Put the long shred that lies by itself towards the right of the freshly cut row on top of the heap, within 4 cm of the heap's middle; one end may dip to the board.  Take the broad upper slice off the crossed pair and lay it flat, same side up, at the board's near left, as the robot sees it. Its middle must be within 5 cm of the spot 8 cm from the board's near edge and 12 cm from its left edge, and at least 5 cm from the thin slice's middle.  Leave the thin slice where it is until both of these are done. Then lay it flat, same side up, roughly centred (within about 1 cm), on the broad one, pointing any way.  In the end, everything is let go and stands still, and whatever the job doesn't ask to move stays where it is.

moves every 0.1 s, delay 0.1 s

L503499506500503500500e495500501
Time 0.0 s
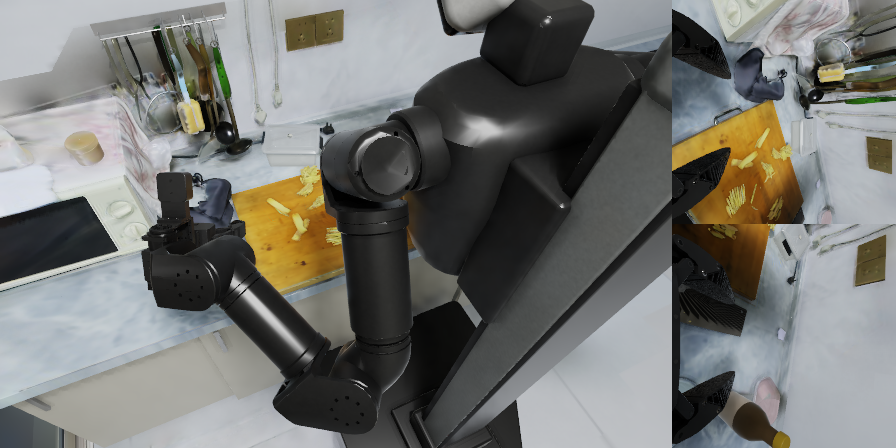C551 R604665488452558566580499559092e636657373 L435667387502559581600499498093e505648298

L510498522499510502500e482501503
L520497541498519504500e465500506
L533496553497527505500e451498510
L543500553494532506500e442493514
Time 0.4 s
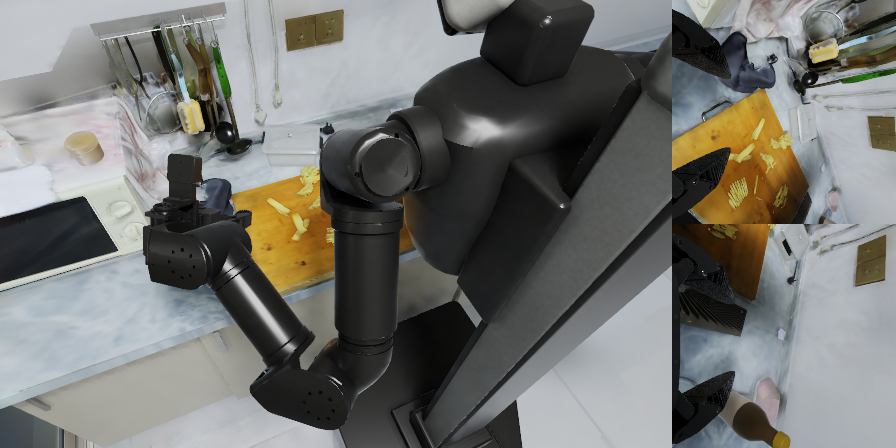C551 R604665488452558566580499559092e636657373 L441666398515561578598503479093e496647299

L548506546491535508500e437487517
L548512533488535510500e436481519
L543519517485533511500e440475520
L533523502484529511500e448472519
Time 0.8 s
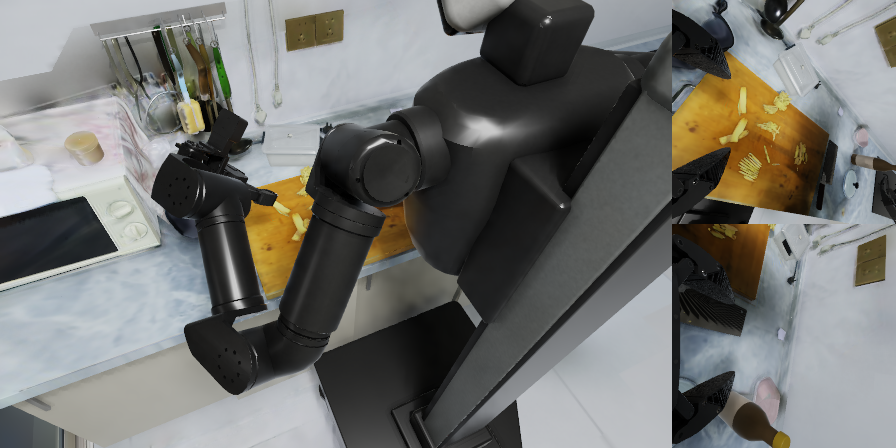C551 R604665488452558566580499559092e636657373 L459670414539574554576507436093e472641306

L522523492485524510500e458473517
L512519488487517508500e469477513
L505512491492510506500e481485509
L501505496496504503500e492494504
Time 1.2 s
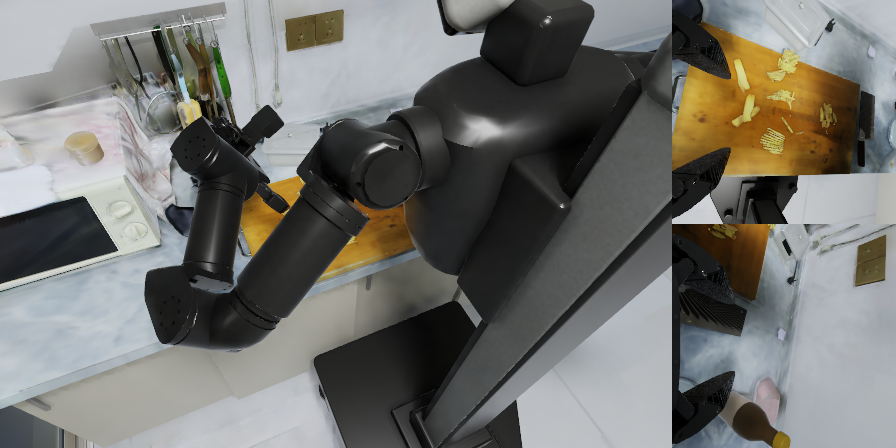C551 R604665488452558566580499559092e636657373 L467677411541587527553501415093e456632312

hold
hold
hold
hold
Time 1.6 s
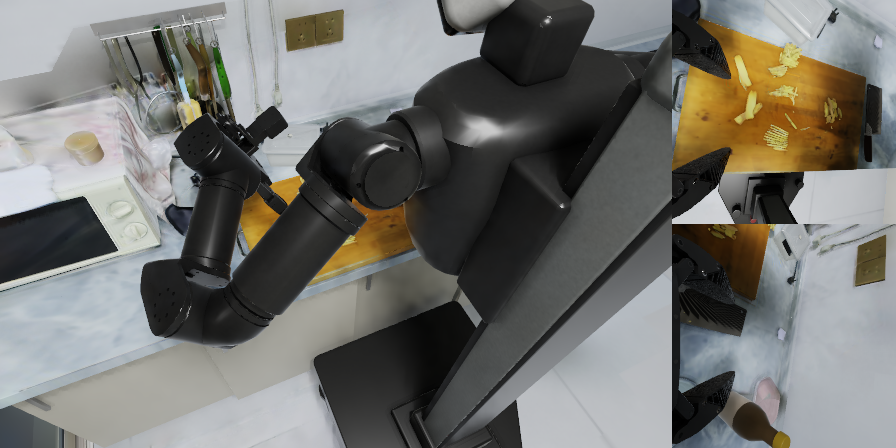C551 R604665488452558566580499559092e636657373 L468678411540588524551500414093e455631313

L500501501e501501501
L504503503500502500500e501503503
L510507505500504500500e501505507
L516511508500506500500e501508511
L521513510500508501500e501510515
